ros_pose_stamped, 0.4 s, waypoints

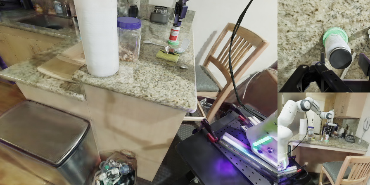R 677 -13 124, -2 -1 -100, -90 44 2, 62. Camera 33 631 329, 63 -41 -66, -49 -87 8
pose: {position: {x: 0.6773, y: -0.0128, z: 0.1236}, orientation: {x: 0.529, y: -0.849, z: -0.004, w: 0.012}}
gripper: {position: 0.0616}

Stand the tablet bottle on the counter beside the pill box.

pose: {position: {x: 0.6813, y: -0.0113, z: 0.1189}, orientation: {x: 0.530, y: -0.848, z: 0.000, w: 0.001}}
gripper: {position: 0.0218}
